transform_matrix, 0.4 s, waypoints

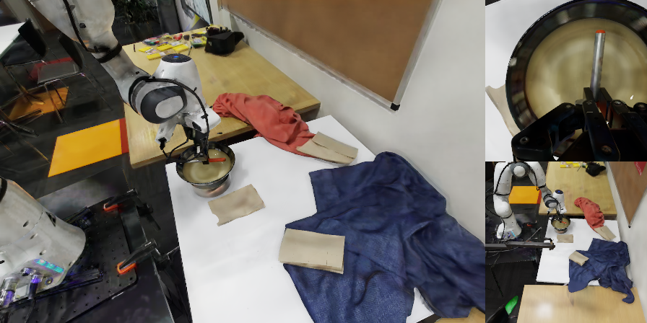R 456 85 115, 0 0 -100, 51 86 0, 13. Camera 299 -502 683, 32 63 -71, 85 -52 -9
matrix: -0.863 0.505 0.001 0.456 0.505 0.863 -0.002 0.085 -0.002 -0.001 -1.000 0.115; gripper: 0.013

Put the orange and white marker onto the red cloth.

matrix: -0.990 0.140 -0.002 0.511 0.140 0.990 0.000 0.059 0.002 0.000 -1.000 0.167; gripper: 0.000
